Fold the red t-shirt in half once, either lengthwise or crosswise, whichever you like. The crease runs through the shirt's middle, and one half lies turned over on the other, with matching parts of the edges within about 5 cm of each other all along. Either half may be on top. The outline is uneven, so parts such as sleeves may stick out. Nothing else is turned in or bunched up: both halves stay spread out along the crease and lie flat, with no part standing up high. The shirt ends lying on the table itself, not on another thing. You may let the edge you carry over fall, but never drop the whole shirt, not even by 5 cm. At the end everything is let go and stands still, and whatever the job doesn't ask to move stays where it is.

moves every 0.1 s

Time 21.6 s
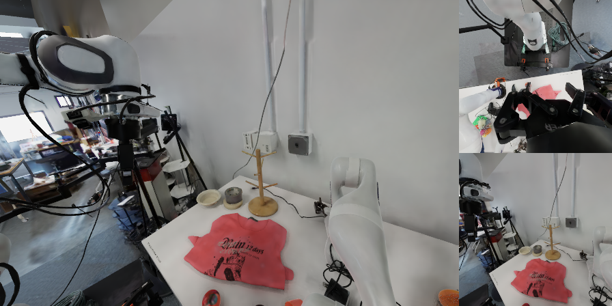C520 R424548346485596475442512580086e355479276

R502514504501497499500
R504529508502494498500
R505539510503493497500
R503522506502496498500
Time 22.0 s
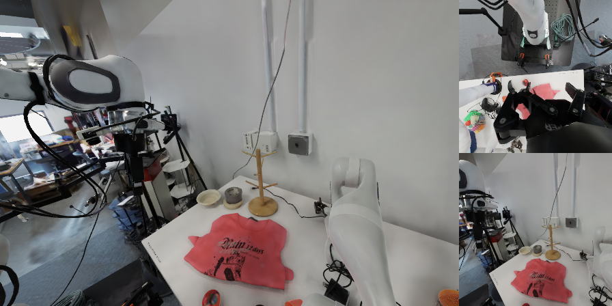C520 R426559349489597477436511576086e356479276

R503519506502496499494
R504525508502494498494
R505538510502493497495
R504523506501496498500
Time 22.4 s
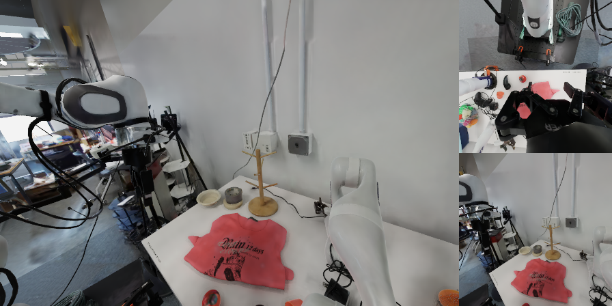C520 R427570352493597478430511571080e357478277

R504518506502496499500
R505524508503494498500
R505538510503493498500
R503524506501496498500
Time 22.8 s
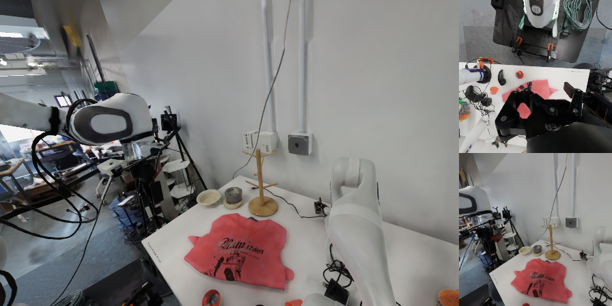C520 R428581355496598481425510565080e360477279

R504519507501497498494
R504524509502495498494
R504538510503493498500
R504524506502496498500
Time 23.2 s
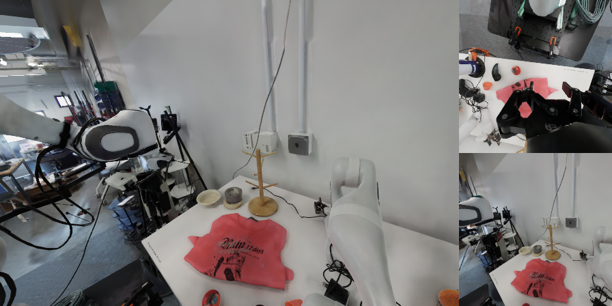C520 R430592358500599484421510560074e364476283

R504518506502496498500
R504524509502494498500
R505537510503493498500
R504524507502496498500
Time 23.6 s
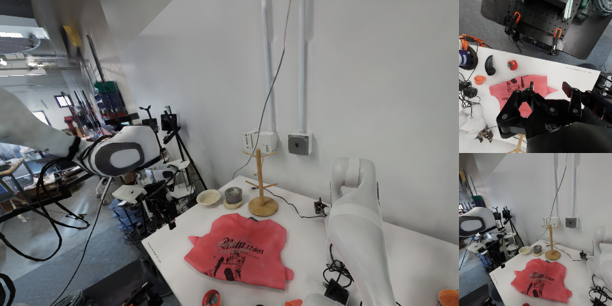C520 R431603362504599487416510554074e369475288

R504519506502496498494
R504524508502494498494
R505538510503493498500
R505524507502496498500
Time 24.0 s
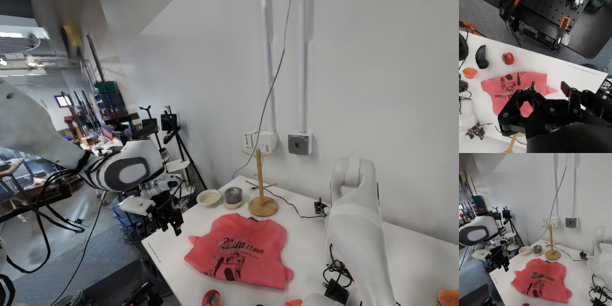C520 R432614365507599491413510547068e376475295

R505519506501496498500
R504523507502494497500
R504537509503494498500
R504525505502497499500
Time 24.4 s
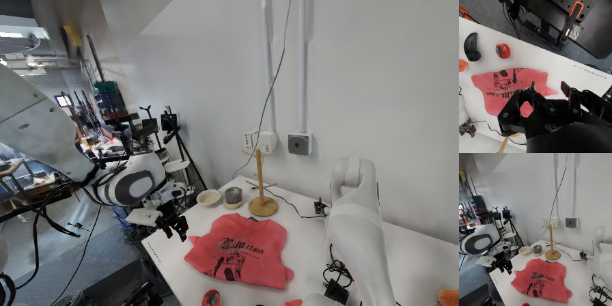C520 R433625367510599494409511541068e386476304

R504520505501498499500
R503524507
R502536506501499499500
R505525505
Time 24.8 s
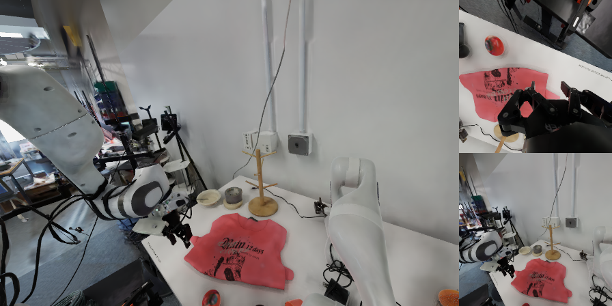C520 R434636369510599495409511539068e397479312

R505515503
R501512503
R500518503
R503515503
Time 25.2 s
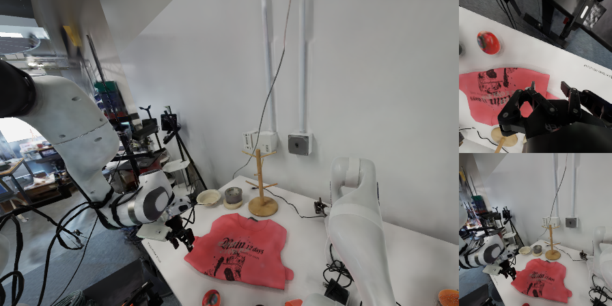C520 R435642370511599495409512539068e403483316

R503510502
R500507502
R500507501
R501508502
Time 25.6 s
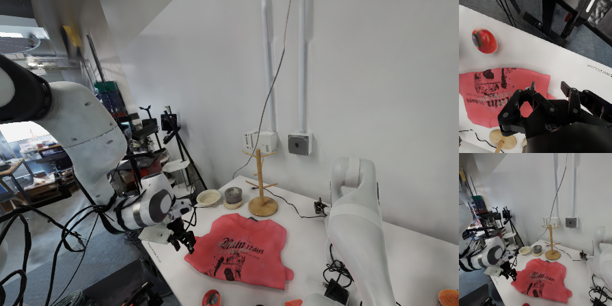C520 R435645370511599495409512539068e406485319

R501508502
R501508502
R501504501
hold
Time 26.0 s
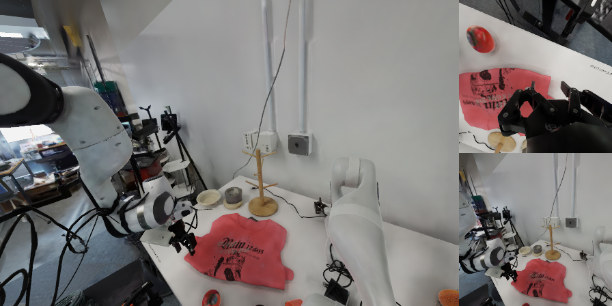C520 R435647371511599495409512539068e408486321

hold
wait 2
R501502502
R501505503
R501506504
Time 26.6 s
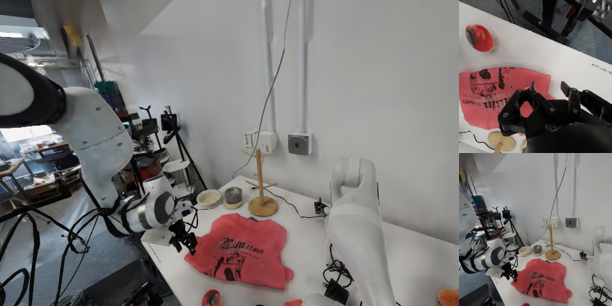C520 R435648372512599495409512539068e408487322

R501507503
R501506503
R500505502
R500505502
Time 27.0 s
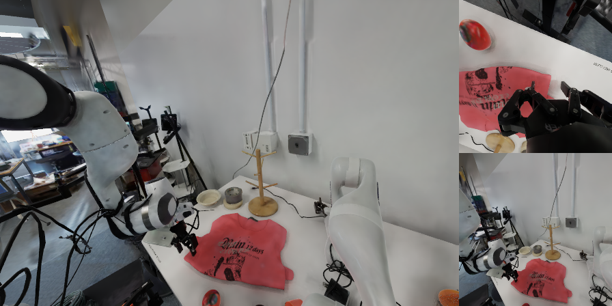C520 R436650372512599495409512539068e409489324

R501506501
R500507500
R500507501
R500506501
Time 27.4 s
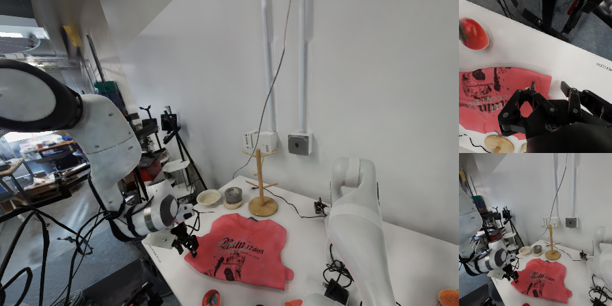C520 R436653372512599495409512539068e411490326

R500507501
R500507500
R500507500
R500506501
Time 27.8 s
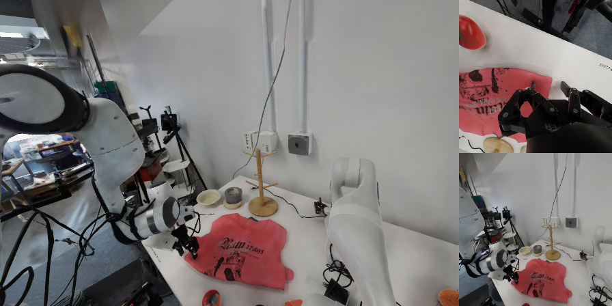C520 R436655372512599495409513539068e411492328

R500507501
R500507501
R500508500
R499508500
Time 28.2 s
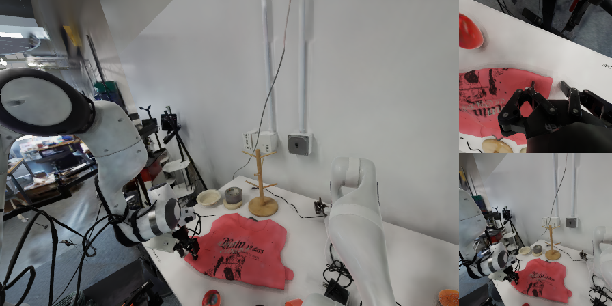C520 R436657372512599495409513539068e412493330

R499508500
R499509500
R500500500
hold
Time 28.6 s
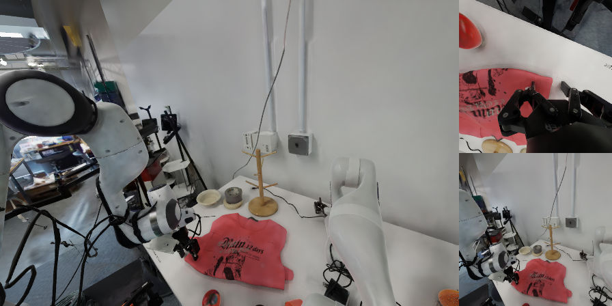C520 R436657373512599496409513539068e412494331

hold
hold
R500501499500500500460
R500501499500500500460
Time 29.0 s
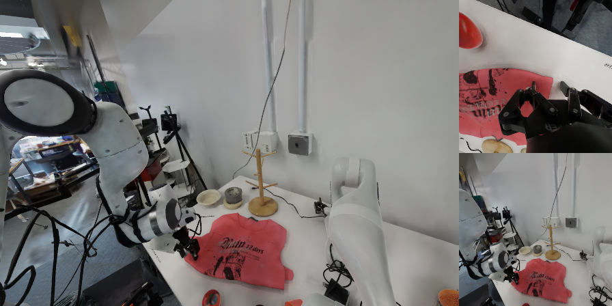C520 R437657372512599496409513539060e412493330

R499501500500500500460
R495503501500499500460
R493505500500499501460
R495506499500500501462
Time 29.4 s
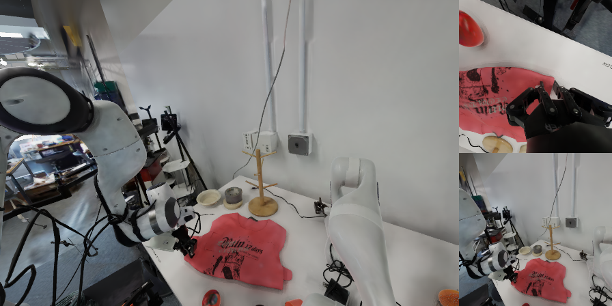C520 R436656374513599497409513538023e411493330

R499506497499501501472
R502504495499501501480
R502505495499500500490
R501504495499500500491
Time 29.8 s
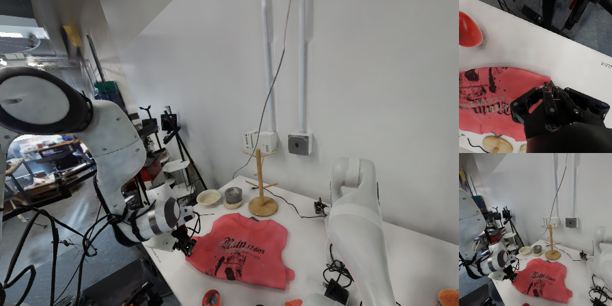C520 R436656374513599497409513539008e411492330

R500504496499500500491
R500504496
R500504496
R500504496
R500504496
R501492496
R501480495
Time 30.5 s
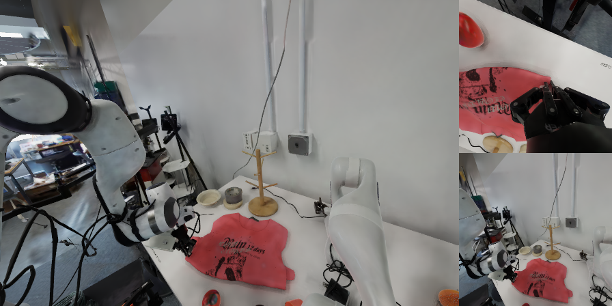C520 R436654373512599496409513539008e410491328

R504466495
R505460496
R502477497
R499494499
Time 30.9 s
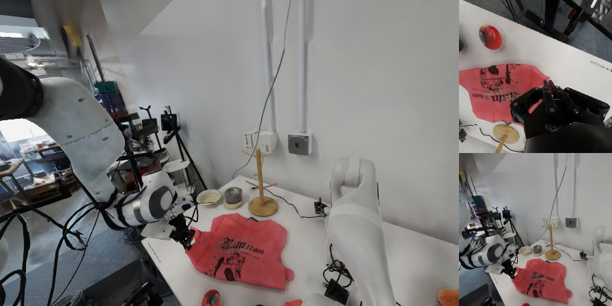C520 R438642372513599496409513538008e404483317

R497505501
R500502501
hold
hold
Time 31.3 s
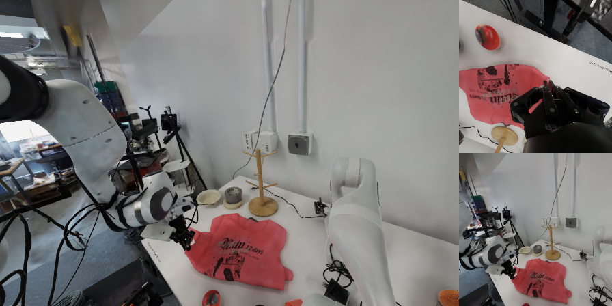C520 R437643372512599496409513539008e405484318

hold
hold
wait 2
R507484498500501503491
R513469496500501505491
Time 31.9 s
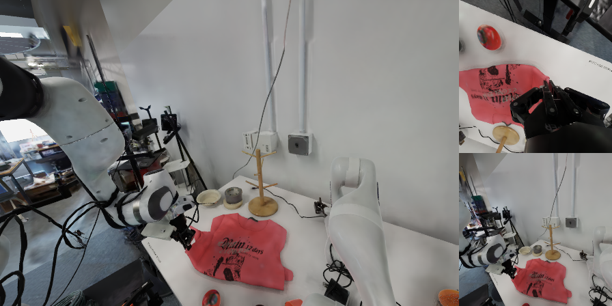C520 R439639371510599496409511540008e403483316

R521457491501500507491
R520458490502499507491
R525463488503499508491
R529464487503500507491
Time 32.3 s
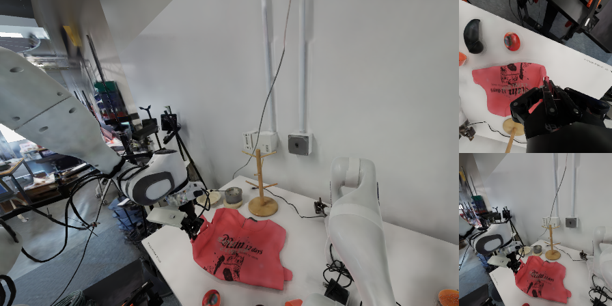C520 R450622367502600500408502540008e393477305

R534469486503500507491
R538473485502499507491
R536483486502499506491
R531489488502500506491
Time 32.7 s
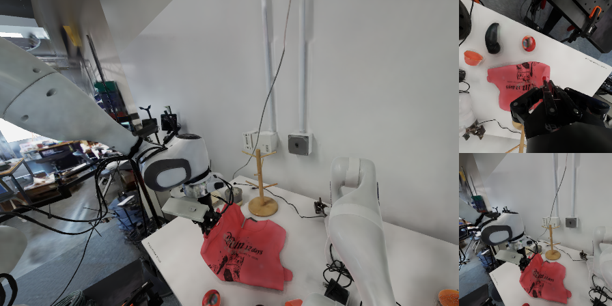C520 R466612360493600503409493540008e393476302

R527493490502500505491
R530496489502499505491
R532500489502499505491
R532505488502500505491
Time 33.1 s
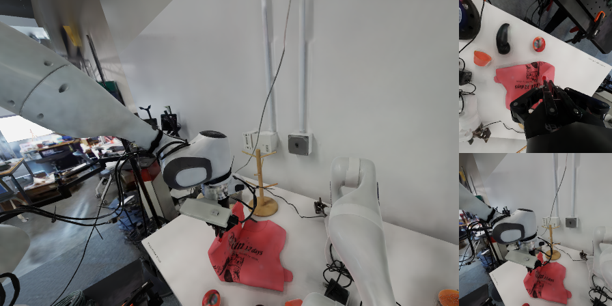C520 R478611354487599505409486540008e402479302

R531508489502500505491
R529511490503499505491
R528514491503499505491
R528517491502500505491
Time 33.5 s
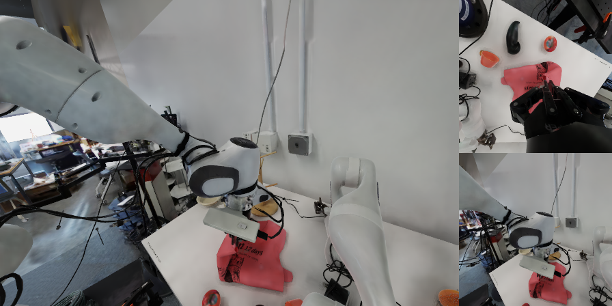C520 R491616349481598508410480539008e414483303

R527517491502500505491
R525518492502499504491
R524521492502499503491
R522524493
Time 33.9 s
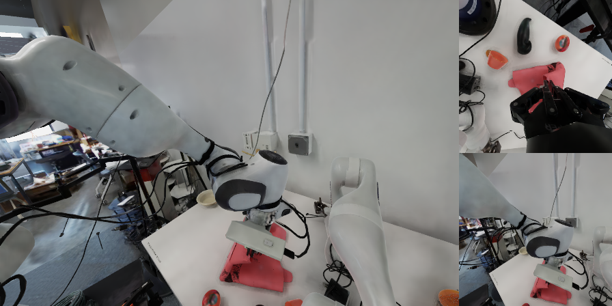C520 R501624345477597509411475538008e426490304

R521524493
R519525494
R515523496
R511521497
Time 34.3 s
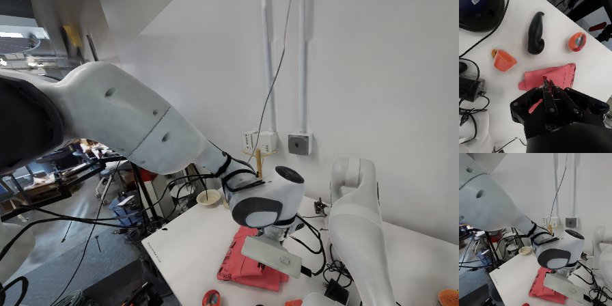C520 R508634342476597509411475538008e435497304

R509517498
R507511498
R505509499
R504509500
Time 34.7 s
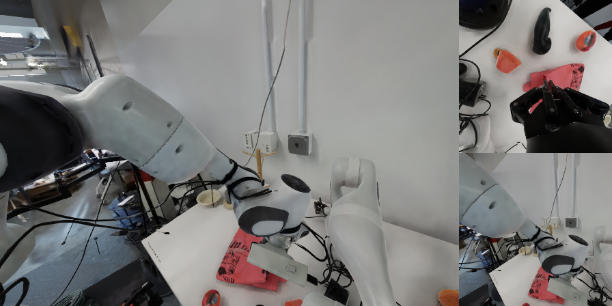C520 R511639341476597509411475538008e438501305

R503509500
R503509500
R503507500
R503507500
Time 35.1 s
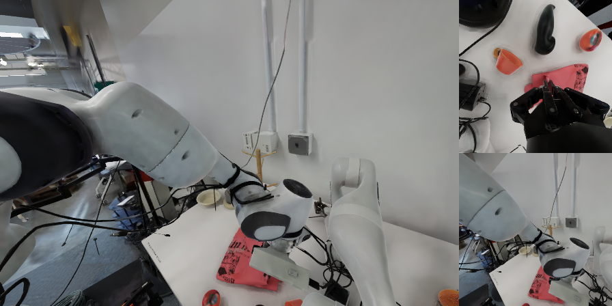C520 R512642340476597509411475538008e440503305

R503508500
R502506501
R501502501
hold
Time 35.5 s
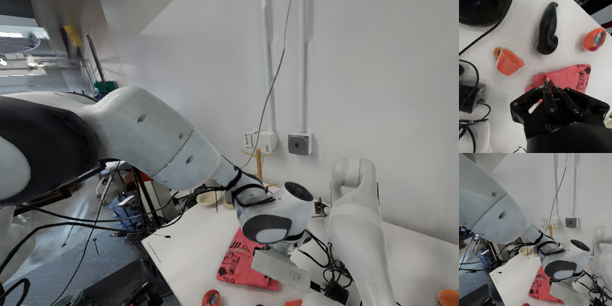C520 R512644340476597509411475538008e441504305

hold
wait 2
R500501501501500501516
R500501501501500501516
R501501501500500500516
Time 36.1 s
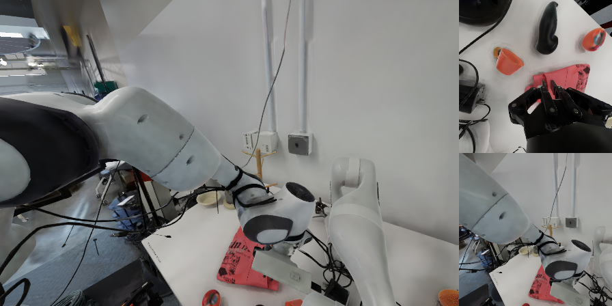C520 R512644340476597510411474538021e441505305

R500500501500500500507
hold
hold
hold
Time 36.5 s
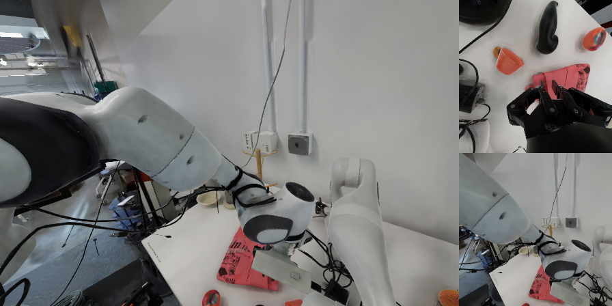C520 R512644340476597510411474538025e441505305

hold
hold
hold
hold
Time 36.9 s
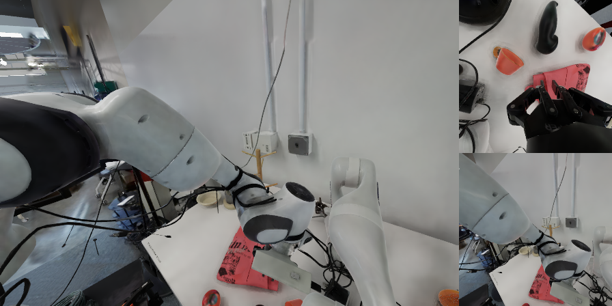C520 R512644340476597510411474538025e440504305

R499480500500500500517
R498461500500500500517
R487451500499501498527
R478458500499501496518
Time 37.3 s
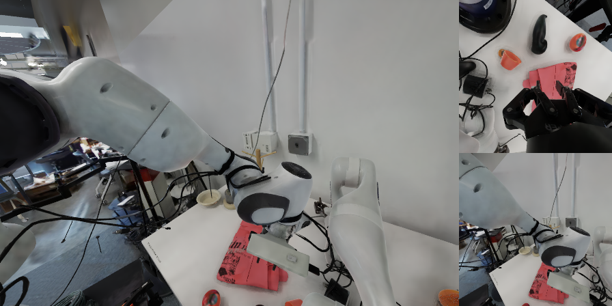C520 R510628340478597509411476538049e432495303

R467471500498500494518
R464474500497500493509
R461476500496500493516
R461476500497500492508
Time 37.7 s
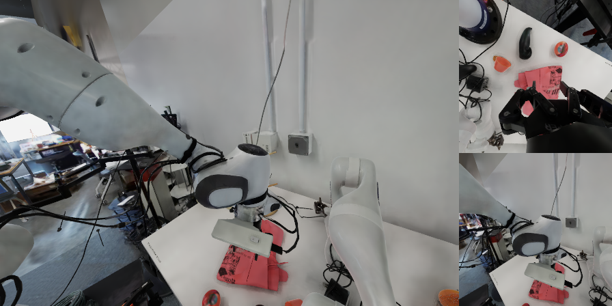C520 R495617341487599505409486539067e413483302

R462476500497500492515
R461476499497500492508
R461476500496500493515
R462476500497500493508
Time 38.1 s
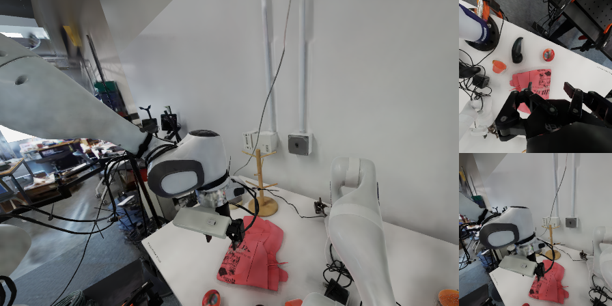C520 R478606342497600501408497539084e393476298

R479486499498500496506
R494496498
R505504499
R504502500
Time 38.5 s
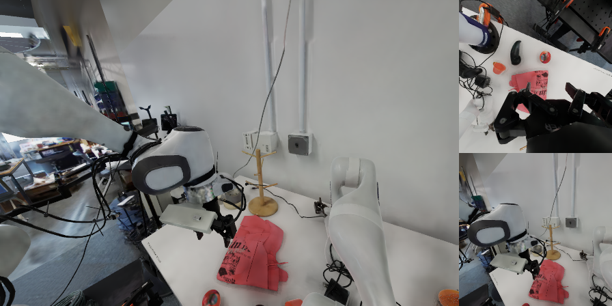C520 R475604341499600500408499539087e386475296

hold
hold
hold
hold
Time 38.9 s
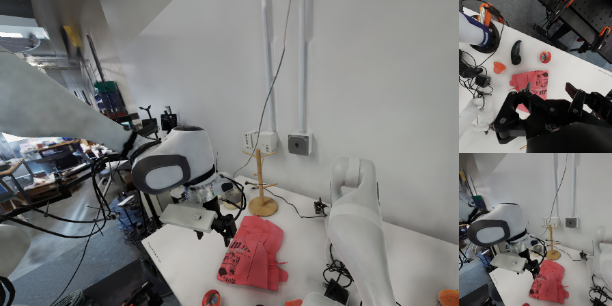C520 R475604341500600500408500539087e386475296

hold
hold
hold
hold
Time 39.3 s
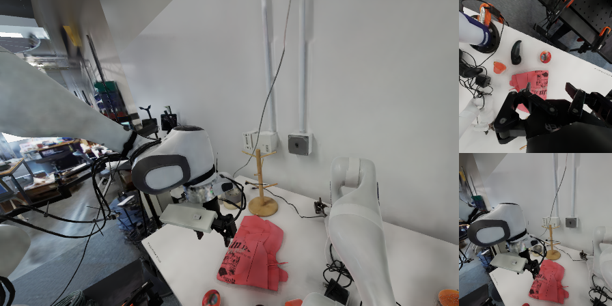C520 R475604341500600500408500539087e386475296

hold
hold
hold
hold
